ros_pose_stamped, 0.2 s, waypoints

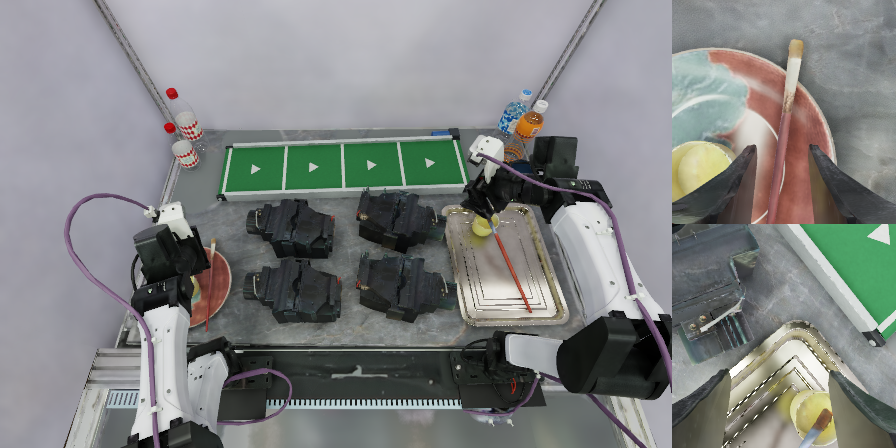R 338 -262 210, 60 52 -61, 75 -63 20, 55. L 245 378 133, 76 20 -62, 26 -97 0, 27. Camera -104 34 853, 50 2 -87, -2 -100 -3
right_pose: {position: {x: 0.3380, y: -0.2618, z: 0.2104}, orientation: {x: -0.793, y: -0.418, z: -0.431, w: 0.101}}
right_gripper: {position: 0.0551}
left_pose: {position: {x: 0.2447, y: 0.3781, z: 0.1334}, orientation: {x: -0.892, y: -0.117, z: -0.433, w: 0.056}}
left_gripper: {position: 0.0268}

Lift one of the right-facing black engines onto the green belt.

right_pose: {position: {x: 0.3332, y: -0.1983, z: 0.1883}, orientation: {x: -0.775, y: -0.549, z: -0.282, w: 0.138}}
right_gripper: {position: 0.0842}
left_pose: {position: {x: 0.2445, y: 0.3780, z: 0.1327}, orientation: {x: -0.894, y: -0.116, z: -0.429, w: 0.056}}
left_gripper: {position: 0.0271}
